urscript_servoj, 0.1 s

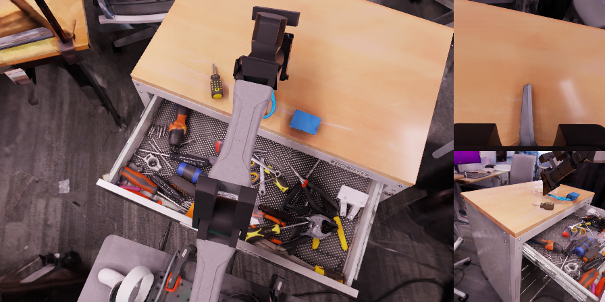R joints 13 148 145 -39 9 -4, 634 113 24, 76 1 -65, 14 -98 16, 17. Camera 148 1 763, 31 16 -94, 45 -89 0
servoj([0.2237, 2.5797, 2.5367, -0.6806, 0.1617, -0.0680])
rq_move(198)

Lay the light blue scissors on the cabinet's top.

servoj([0.2250, 2.5849, 2.5284, -0.6629, 0.1619, -0.0710])
rq_move(247)
